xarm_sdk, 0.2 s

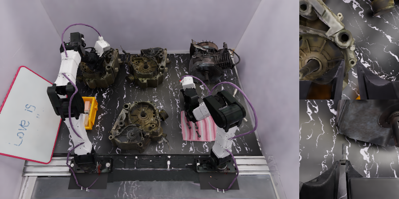R 424 -228 50, 96 -16 -24, -5 -90 42, 10. L 483 284 175, 42 -50 -76, -78 -63 -1, 20. Camera -183 18 949, 51 0 -86, 0 -100 0
right.set_servo_cartesian([424.4, -228.1, 50.0, 119.7, -60.9, 53.8])
right.set_gripper_position(104)
left.set_servo_cartesian([483.0, 283.9, 175.4, -179.0, -40.8, -51.8])
left.set_gripper_position(195)

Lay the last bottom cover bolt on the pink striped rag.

right.set_servo_cartesian([386.5, -224.1, 65.8, 130.2, -60.3, 47.0])
right.set_gripper_position(0)
left.set_servo_cartesian([484.3, 278.9, 157.7, -180.0, -41.6, -53.7])
left.set_gripper_position(191)
